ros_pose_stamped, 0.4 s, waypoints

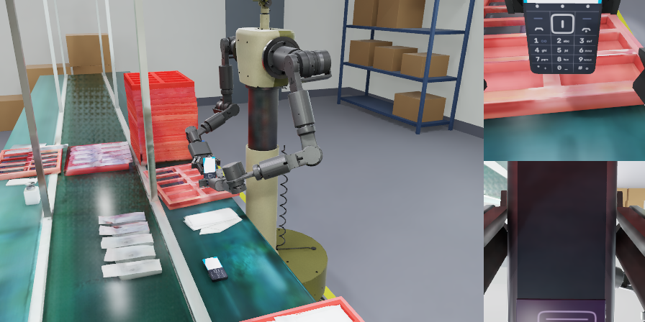R 345 92 164, 0 96 -28, -100 0 0, 54. L 346 155 147, 0 -96 -28, -100 0 0, 76. Base. Camera 805 1784 849, -32 -88 -34, -94 34 0
right_pose: {position: {x: 0.3454, y: 0.0917, z: 0.1644}, orientation: {x: -0.566, y: 0.565, z: 0.424, w: 0.425}}
right_gripper: {position: 0.0544}
left_pose: {position: {x: 0.3465, y: 0.1554, z: 0.1466}, orientation: {x: 0.564, y: -0.566, z: 0.425, w: 0.426}}
left_gripper: {position: 0.0764}
base: {forward: 0.0000, left: 0.0000, turn_left: 0.000}

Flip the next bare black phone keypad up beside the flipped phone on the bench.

right_pose: {position: {x: 0.3454, y: 0.0918, z: 0.1645}, orientation: {x: -0.566, y: 0.565, z: 0.424, w: 0.425}}
right_gripper: {position: 0.0432}
left_pose: {position: {x: 0.3442, y: 0.1186, z: 0.1358}, orientation: {x: 0.563, y: -0.567, z: 0.425, w: 0.425}}
left_gripper: {position: 0.0774}
base: {forward: 0.0000, left: 0.0000, turn_left: 0.001}
